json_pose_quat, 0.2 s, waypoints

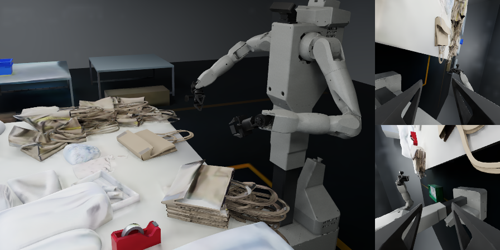R 371 -510 208, 26 84 -47, -14 -45 -88, 62. L 506 131 280, 27 -84 -47, 13 -45 88, 62. Base. Head 0 52. Camera 1493 1658 960, -40 -85 -34, -90 43 0
{"right": {"position": [0.371, -0.510, 0.208], "rotation": [0.509, -0.848, 0.127, -0.078], "gripper": 0.062}, "left": {"position": [0.506, 0.131, 0.280], "rotation": [0.508, 0.848, 0.125, 0.082], "gripper": 0.062}, "base": [0.000, 0.000, 0.000], "head": [0.000, 0.908]}

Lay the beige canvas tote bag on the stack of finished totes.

{"left": {"rotation": [0.507, 0.849, 0.125, 0.082]}, "base": [0.006, -0.007, 0.005]}
